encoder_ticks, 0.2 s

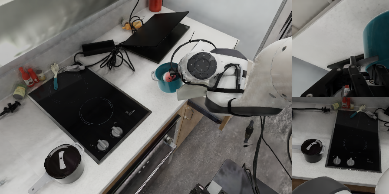R joints -10 4 -30 -132 -75 172 73, 511 -375 140, 40 -55 -73, 68 71 -16, 22. Camera 232 193 767, 39 -46 -80, -76 -65 0
1933,2099,1702,546,1190,4007,2880,22

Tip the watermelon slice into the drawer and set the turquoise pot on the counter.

1903,2098,1678,547,1192,4043,2829,0
